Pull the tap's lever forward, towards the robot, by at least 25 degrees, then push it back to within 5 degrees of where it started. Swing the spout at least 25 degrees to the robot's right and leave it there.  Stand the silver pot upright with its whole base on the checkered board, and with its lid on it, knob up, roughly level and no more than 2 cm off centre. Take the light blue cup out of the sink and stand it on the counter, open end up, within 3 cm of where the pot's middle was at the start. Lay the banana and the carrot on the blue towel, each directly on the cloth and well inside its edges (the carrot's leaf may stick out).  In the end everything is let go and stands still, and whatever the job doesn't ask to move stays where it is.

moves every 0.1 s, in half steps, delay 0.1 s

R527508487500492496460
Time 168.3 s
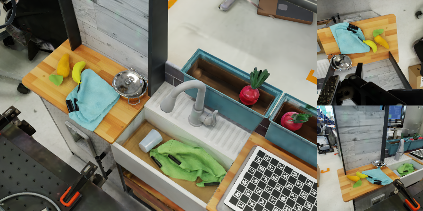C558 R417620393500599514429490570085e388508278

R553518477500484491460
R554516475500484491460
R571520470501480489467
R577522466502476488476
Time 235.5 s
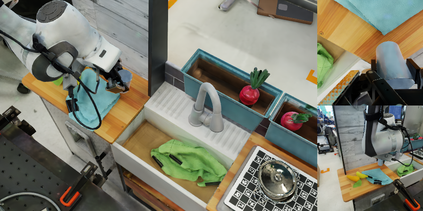C558 R477705397538592511485494599047e396565343

R534536530494490477490
R527530530496490482490
R517532527498492487490
R511532526498494492490
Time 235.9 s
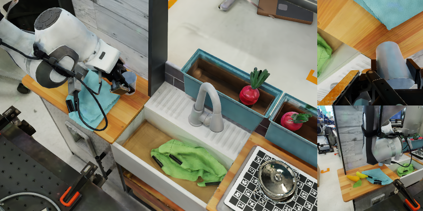C558 R481708398547588510481499598047e390573345

R507534524498496495490
R507534524497496496490
R505530525
R504526522
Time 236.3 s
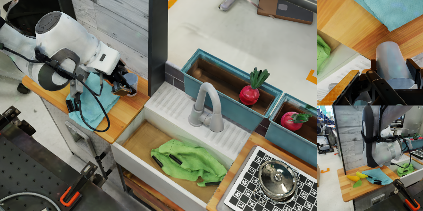C558 R482710398548587510480499598047e390576346

R502522522
R500518521
R499516520
R499516520
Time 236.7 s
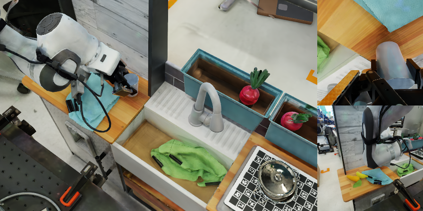C558 R483711399549587510480500598047e390578346

R499516515
R500514509
R500510504
R500504500
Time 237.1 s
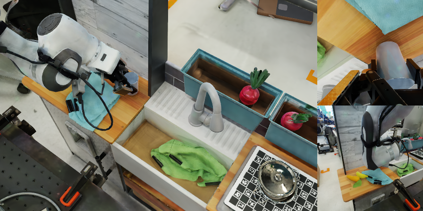C558 R482713401549586511478500598047e390580346

hold
hold
R496498498
R496498498
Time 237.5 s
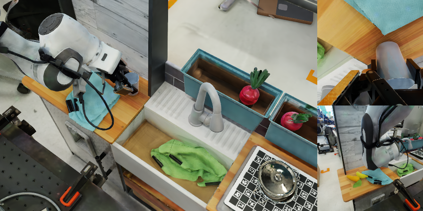C558 R483713401549586510478501598047e389581346

R496498498
R496498498
R496498498
R496498498
R496498498
R496498498
R496498498
R496498498
R496498498
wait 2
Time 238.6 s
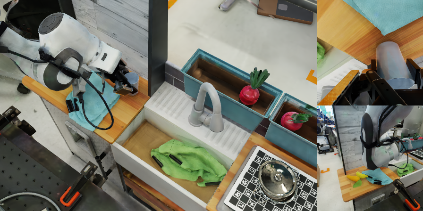C558 R482713401549587510478501598047e389581346

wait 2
R499498497502500501517
R501498498502500501517
R500498500502500501517
R502500501503498499511
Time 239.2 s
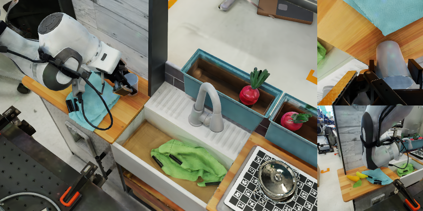C558 R482713401549587510479501598057e389580346

R493474501
R486450497
R475422496500496500500
R466404495498494499500
